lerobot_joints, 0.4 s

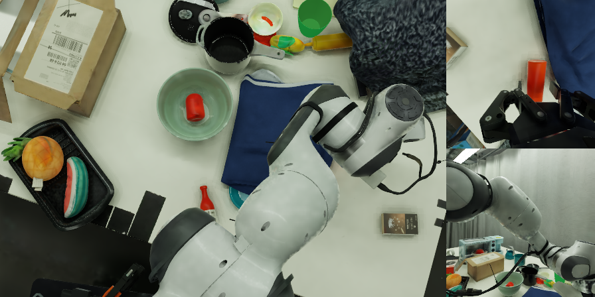R joints -21 46 -4 -86 5 132 -5, 645 -298 19, 0 1 -100, 38 92 1, 63. Camera 265 -114 1322, 20 8 -98, 35 -94 0
{"j1.pos": -21.4, "j2.pos": 46.2, "j3.pos": -4.3, "j4.pos": -86.3, "j5.pos": 4.7, "j6.pos": 132.5, "j7.pos": -4.7, "grip.pos": 72}

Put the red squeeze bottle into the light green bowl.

{"j1.pos": -21.4, "j2.pos": 46.5, "j3.pos": -4.4, "j4.pos": -86.0, "j5.pos": 4.7, "j6.pos": 132.5, "j7.pos": -4.6, "grip.pos": 71}
